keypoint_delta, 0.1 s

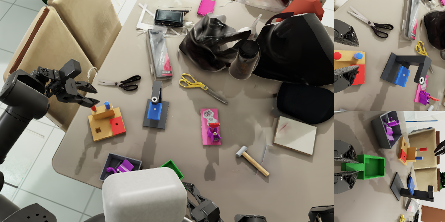R 73 1108 197, -53 41 74, 81 -1 59, 16. L -261 980 515, 58 79 20, 32 1 -95, 39. Camera 1164, 1 91 42, 100 -1 0

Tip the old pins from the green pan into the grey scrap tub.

R500505500513500510487500491 L500500500501500496498499505
